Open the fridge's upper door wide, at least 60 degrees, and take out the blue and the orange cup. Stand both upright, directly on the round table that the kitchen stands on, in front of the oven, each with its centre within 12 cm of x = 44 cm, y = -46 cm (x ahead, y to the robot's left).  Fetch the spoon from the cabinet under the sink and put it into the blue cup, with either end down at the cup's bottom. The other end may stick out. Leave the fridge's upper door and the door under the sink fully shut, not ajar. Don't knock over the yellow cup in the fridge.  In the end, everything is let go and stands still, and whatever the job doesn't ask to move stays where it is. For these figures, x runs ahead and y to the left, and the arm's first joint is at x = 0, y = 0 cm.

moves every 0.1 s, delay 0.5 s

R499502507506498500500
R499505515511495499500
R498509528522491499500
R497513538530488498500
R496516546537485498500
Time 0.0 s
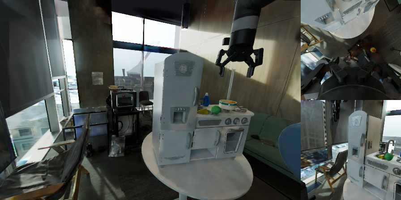C514 R584506366500600499596499471085

R496517551542483498500
R495517553544482497500
R495517553545482497500
R495516551543482497500
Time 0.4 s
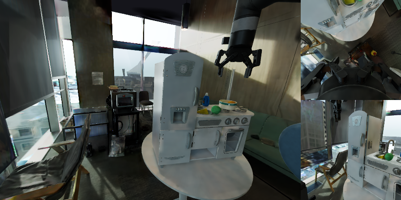C514 R584507370501600508597501475085

R496516548542483497500
R496515544539484497500
R496515541537485498500
R496513535532487498500
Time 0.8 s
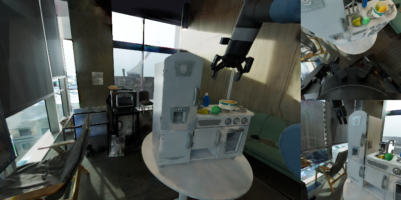C514 R583510383499592540599506489085

R497512529528489498500
R498509519519492499500
R499508511512495499500
R499506504506497499500
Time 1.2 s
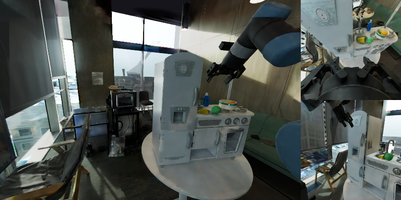C514 R582514396493572569600505505085

R499505501
R500505499
R500504499
R500504499
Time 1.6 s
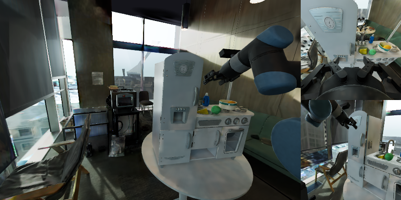C514 R581516404486553584599501516085

R500503499
hold
hold
hold
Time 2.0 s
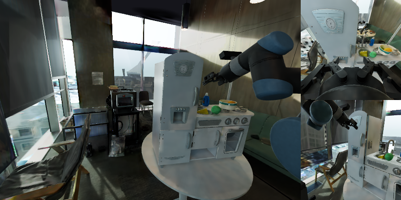C514 R581516405485549586598500517085

hold
hold
R497508510501502500460
R495516519501505500460
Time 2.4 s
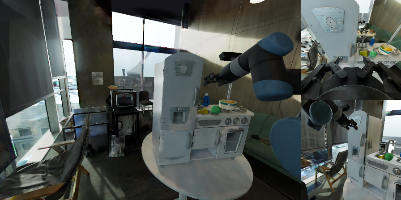C514 R581517405485550585598500518085

R491529534503508501460
R488538545504511501490
R486545553504512501460
R485549557505513501473
R487546556504511500488
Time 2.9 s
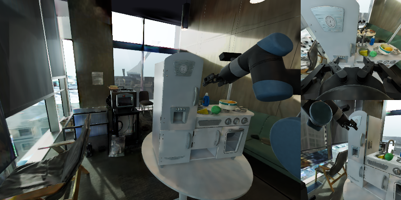C514 R581518405485550585599500517085

R489542554504509500491
R492535548503506500494
R494528543502504500500
R496519531
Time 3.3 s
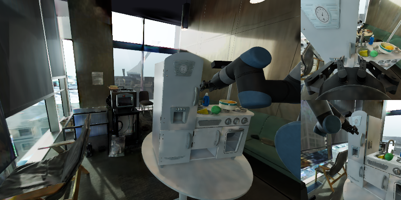C514 R579526415492549587600500509047

R498511520
R498506512
R499502506
R499500504
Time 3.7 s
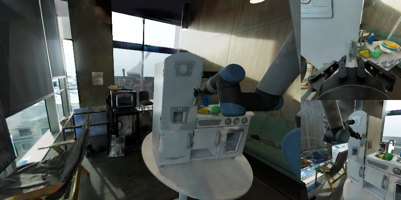C514 R577537427499546589600500501036

R499499502
R499499502
hold
hold
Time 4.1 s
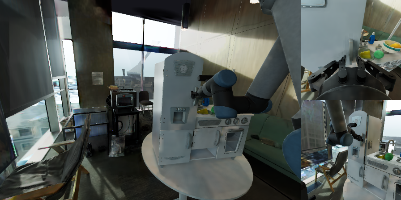C514 R576540433500546589600500500036

hold
R500500500500500500464
R500500499500500500464
R500500499500500500464
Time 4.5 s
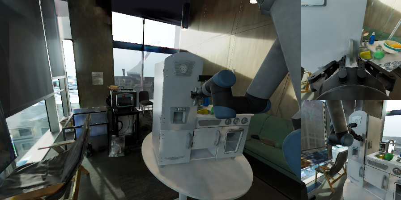C514 R576540434500546589600500500036

hold
R500500499500500500471
R500501499500500500486
R500501499500500500489
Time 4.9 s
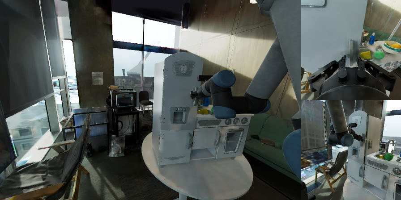C514 R576540434500545589600500500036

R500501499500500500489
R500500500499500500489
hold
hold
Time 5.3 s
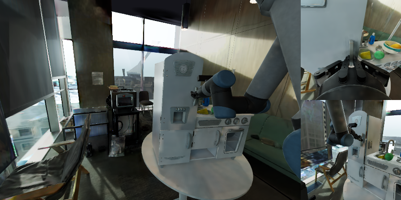C514 R576540434500545589600500500011

hold
hold
hold
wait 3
R499500490500503500490
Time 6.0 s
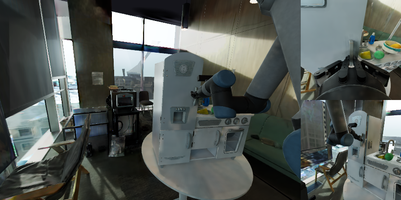C514 R576540434500545589600500500011

R498499479500506500490
R497499467500510500490
R495499459500512500490
R492499454500514500490
R490499452500515500490
R486498452500515500490
R484498452500516500490
R481498453500516500490
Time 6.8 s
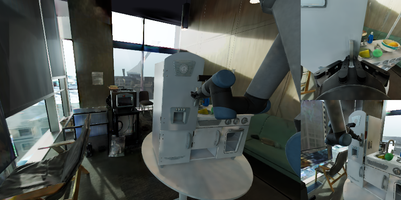C514 R575540430504545589600500495011

R479498454500516500490
R476498456500515500490
R475498457500515500490
R473497460501515500490
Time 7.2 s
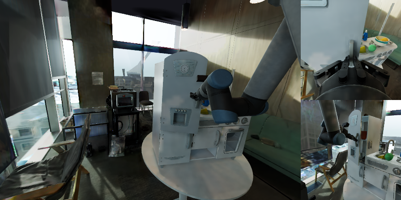C514 R573540419515546588599500483012

R472497463501515499490
R471497466501514499490
R471497468501514499490
R470497470501513499490
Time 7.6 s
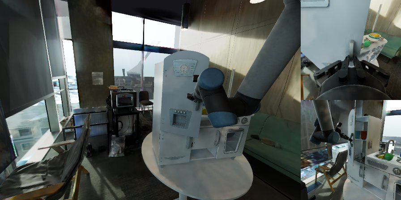C514 R568540408526546585595500470013

R470497472500513499490
R470497474500513499490
R470497476500513499490
R470497478501512499490
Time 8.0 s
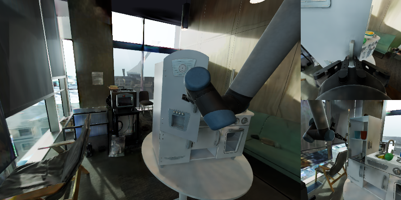C514 R561540398536546581591500459013

R470497479501512499490
R469497481501511499490
R469497482500511499490
R468498483500511500490
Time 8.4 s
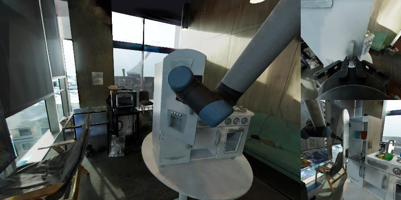C514 R554540392545546576586500449014

R468498484500511500490
R467498485500511500490
R466498487500511499490
R465498488500511499490
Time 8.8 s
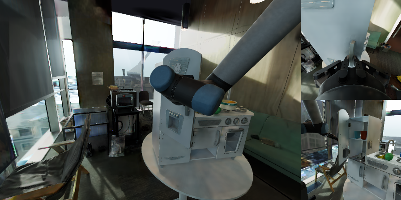C514 R546540387553546572580500441014

R465498489500511499490
R465499491500511499490
R465499493500510500490
R474499495500508500490
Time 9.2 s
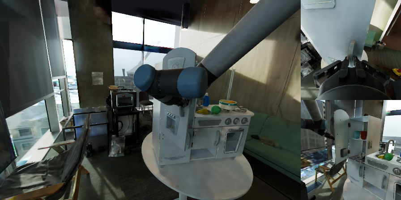C514 R538540384559546566574500433014

R481499497500505500490
R489499498
R493499498
R496499498
